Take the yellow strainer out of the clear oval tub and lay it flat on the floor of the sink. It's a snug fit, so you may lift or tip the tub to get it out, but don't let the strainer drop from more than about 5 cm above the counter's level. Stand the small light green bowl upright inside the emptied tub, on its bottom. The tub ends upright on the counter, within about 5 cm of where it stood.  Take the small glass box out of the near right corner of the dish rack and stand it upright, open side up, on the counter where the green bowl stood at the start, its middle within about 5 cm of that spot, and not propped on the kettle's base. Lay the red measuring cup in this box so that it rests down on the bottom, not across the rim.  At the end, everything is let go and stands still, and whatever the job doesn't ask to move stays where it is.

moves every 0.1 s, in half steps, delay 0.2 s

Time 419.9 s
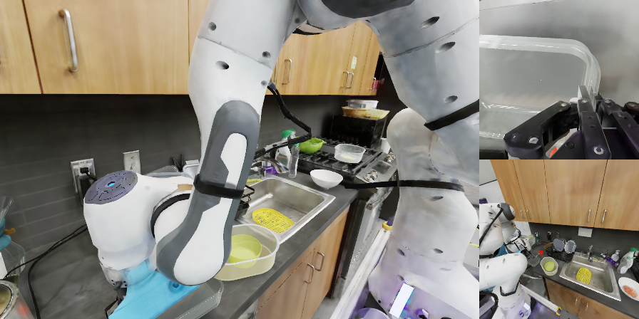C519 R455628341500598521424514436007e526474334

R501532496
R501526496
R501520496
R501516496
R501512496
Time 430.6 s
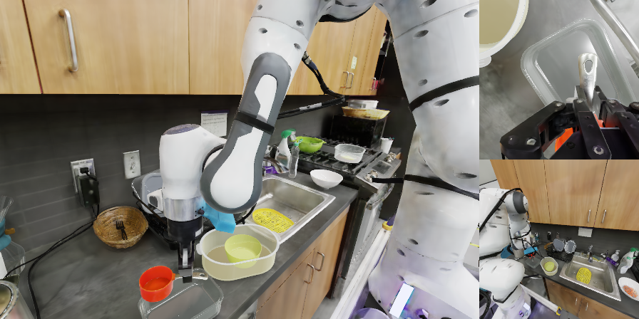C519 R474616355503600500517499402015e543459358

R496510495500492506490
R494512496500492506490
R492514496500492506490
R490518495499492504490
R488516496499494504490
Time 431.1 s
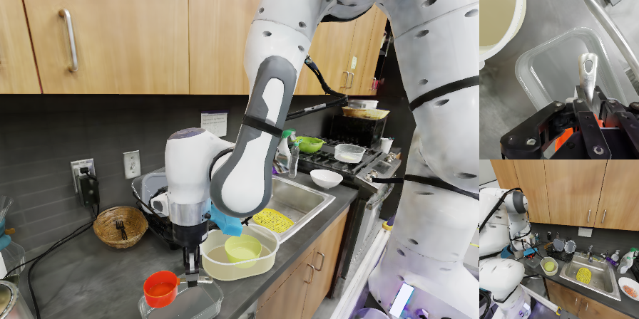C519 R477617354502600500521500402015e543459358

R484514497499494504490
R480510498500496506490
R480508498500496506490
R480506498500496506490
R480506498499496504490
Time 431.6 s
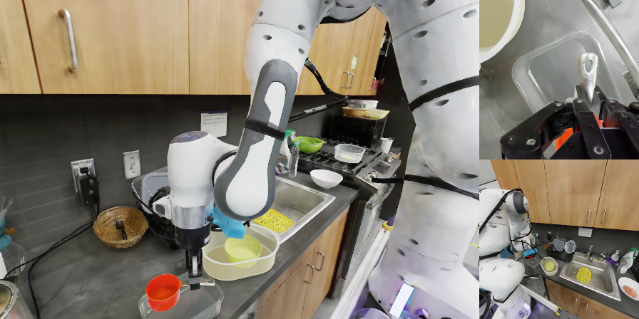C519 R478618354502600500523499403015e542460359

R483506499
R485506501
R486504503
R491502503
R494500502
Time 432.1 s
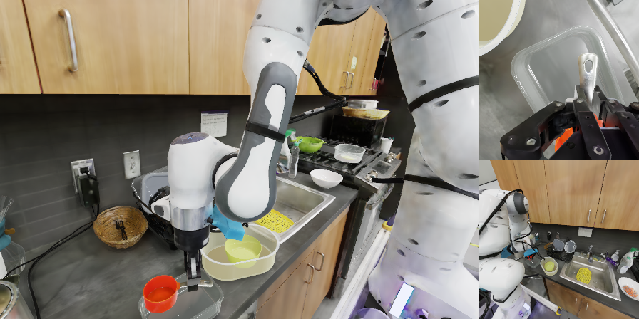C519 R476619353500600500525500403015e542460359

hold
hold
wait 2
R509520503500504500490
R515540508500506500490
R515564506
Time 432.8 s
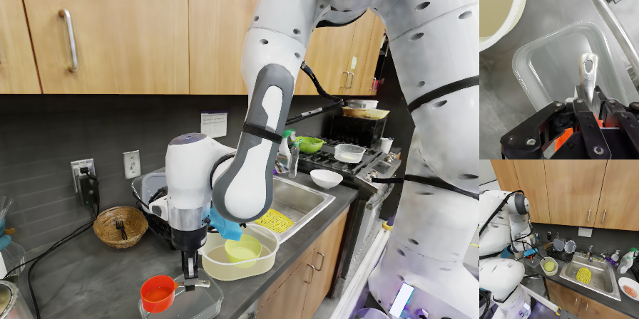C519 R475619354500600500525500403015e540462360

R510582499
R502584493
R495580491
R492556494
R491534497
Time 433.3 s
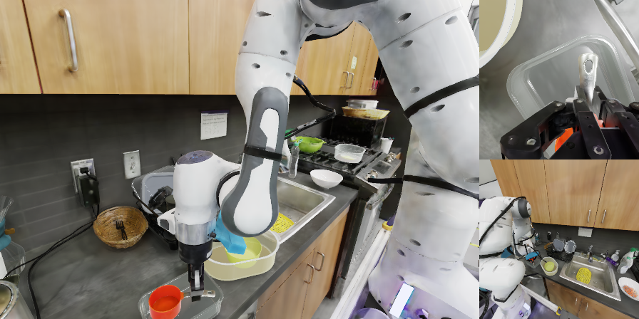C519 R478631355501600499523499403015e534468361

R489516499
R491508499
R493508498
R497508497
R497510497503500501517
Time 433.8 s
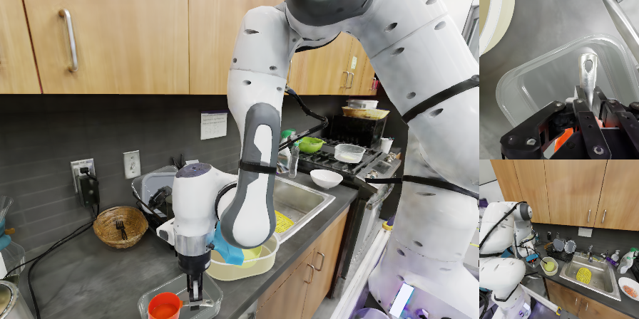C519 R477635355500600499523499403015e530472361

R497510499503500501517
R497512497502502499517
R499510496500502500509
R499484496
R499456498
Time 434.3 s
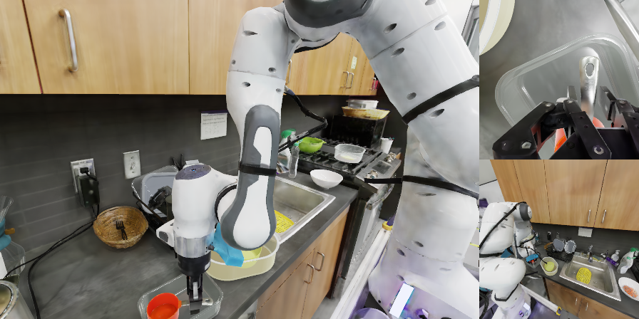C519 R477636354500600500523500403033e530472360

R501418497
R508384497
R531360498501500497530
R552350498503498497530
R568364496503498497540
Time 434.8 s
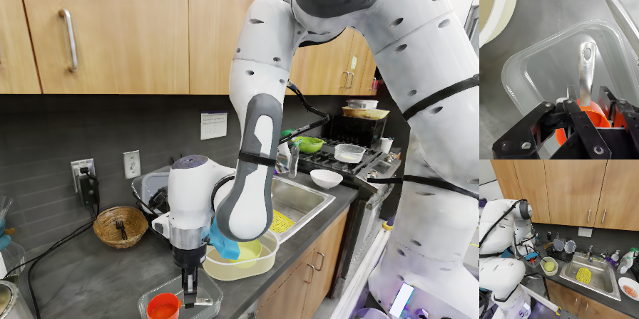C519 R474626354498600499521499402035e536466360

R577384496503498495540
R568422496503498495534
R554454497501498496525
R539476498501498496516
R530488496499498496507
